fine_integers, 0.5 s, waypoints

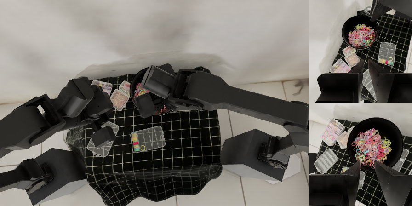R 202 -30 158, 29 28 -92, 35 -92 -17, 26. L 169 125 190, 29 -50 -81, -92 -37 -10, 10. Camera -2 6 829, 27 -2 -96, -9 -100 0
20164,-2951,15792,-28259,-4627,-4945,2605,16888,12455,19047,22690,-15835,8058,970

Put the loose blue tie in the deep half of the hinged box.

22024,2156,8090,-30392,2807,-373,2673,16587,14918,11498,23383,-18211,5661,1033
